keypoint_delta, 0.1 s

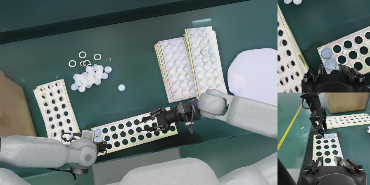R 17 1113 164, -76 62 -18, -22 1 98, 31. L -170 1181 112, 3 96 27, 99 1 -12, 43. Camera 1208, 0 96 26, 100 0 0

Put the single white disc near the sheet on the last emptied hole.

R500500500 L507476516506500499497500501
